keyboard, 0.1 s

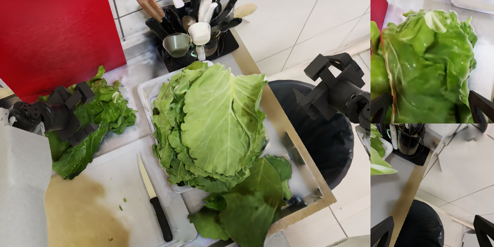R 273 774 374, -34 61 72, 67 -38 64, 89. L -253 935 347, 40 83 38, 59 9 -81, 89. Camera 1009, 0 95 33, 100 0 0

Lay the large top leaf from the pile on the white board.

R> x1 L> d1 f2
